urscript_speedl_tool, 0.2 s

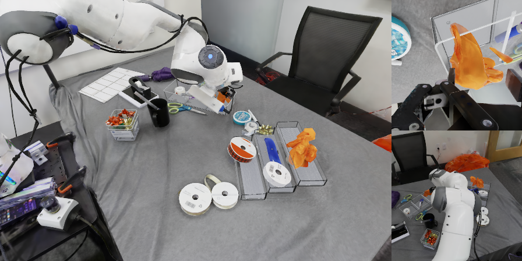R 79 519 813, 15 75 65, -75 -33 57, 66. Camera 627, -4 67 74, 100 6 0

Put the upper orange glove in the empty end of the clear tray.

speedl(in_tool([0.000, 0.000, 0.000, 0.00, 0.00, 0.00]), a=5)
rq_move(63)
